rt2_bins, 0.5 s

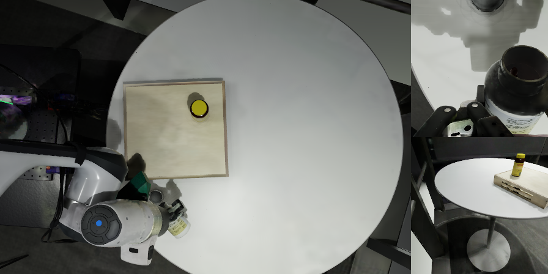R 586 -241 96, 27 -12 -96, 72 68 12, 57. Camera 666 -72 996, -1 7 -100, 100 7 0

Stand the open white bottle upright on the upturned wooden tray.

0 132 159 152 194 169 103 205
